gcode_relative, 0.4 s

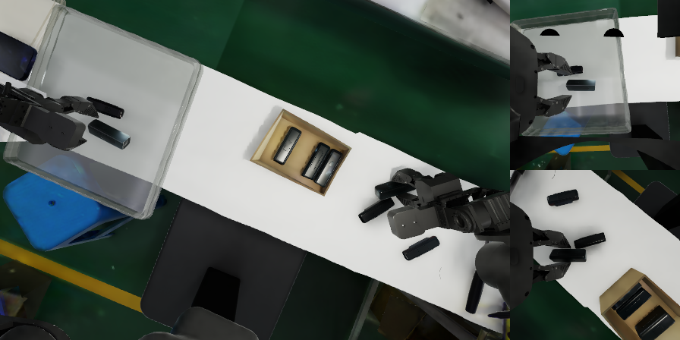R 424 -291 33, 0 0 -100, 76 65 0, 38. L 265 449 94, 0 -2 -100, -100 9 0, 56. Camera 358 64 718, -5 -1 -100, 39 -92 -1

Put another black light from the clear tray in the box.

T1 G91 G1 X-2.2 Y12.7 Z57.2 A-0.3 B0.2 C1.9 S0.0
T2 G91 G1 X0.0 Y0.0 Z0.0 A0.0 B0.0 C0.0 S57.1
